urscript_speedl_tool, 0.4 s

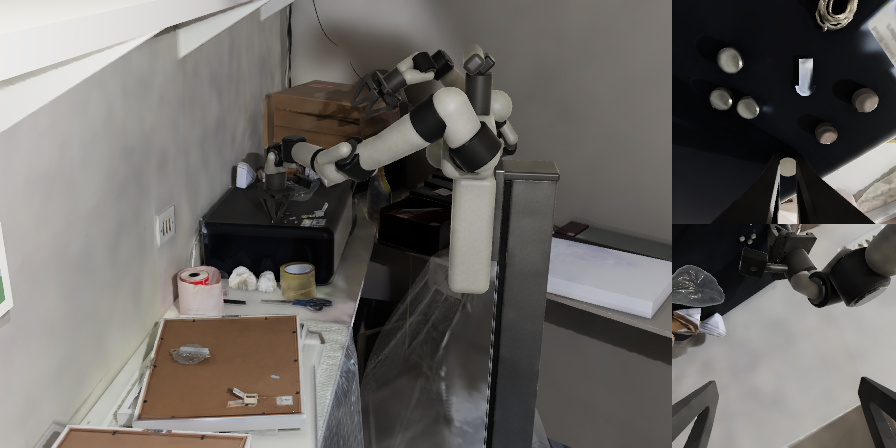R 68 423 2056, -78 62 8, -42 -43 -80, 90. L -167 727 2040, -5 100 3, 62 5 -79, 10. Camera 905, 0 34 94, 100 0 0

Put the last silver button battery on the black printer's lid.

speedl(in_tool([0.000, 0.000, 0.000, 0.00, 0.00, 0.00]), a=5) # right
rq_move(1) # right
speedl(in_tool([-0.001, -0.001, 0.006, -0.03, 0.00, 0.00]), a=5) # left
rq_move(194) # left
